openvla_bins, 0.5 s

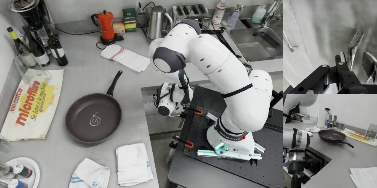R 258 -25 1313, 41 -35 84, -4 -93 -36, 31. Camera 976, 0 -59 -81

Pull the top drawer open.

133 125 133 135 119 124 92
